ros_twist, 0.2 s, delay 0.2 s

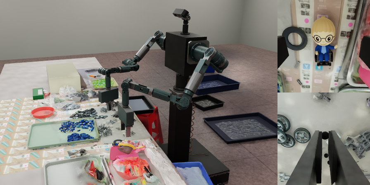R 553 -110 52, 0 0 -100, -94 -34 0, 6. L 574 374 108, 1 0 -100, -4 100 0, 79. Camera 993 1737 871, -32 -88 -34, -94 35 0

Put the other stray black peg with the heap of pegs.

right_twist: {linear: {x: -0.020, y: 0.011, z: -0.008}, angular: {x: 0.00, y: 0.00, z: 0.59}}
right_gripper: {position: 0.002}
left_twist: {linear: {x: 0.000, y: 0.000, z: 0.000}, angular: {x: 0.00, y: 0.00, z: 0.00}}
left_gripper: {position: 0.080}
